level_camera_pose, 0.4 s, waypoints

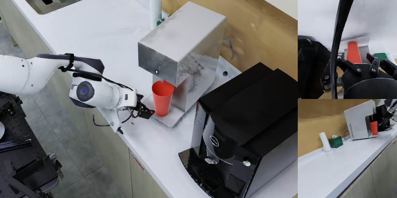R -5 1081 886, 61 69 40, -52 -3 85, 84. Camera 1193, 0 76 65, 100 0 0
R499770471561569540448497585084

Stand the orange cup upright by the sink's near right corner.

R508777477565565541447499585084
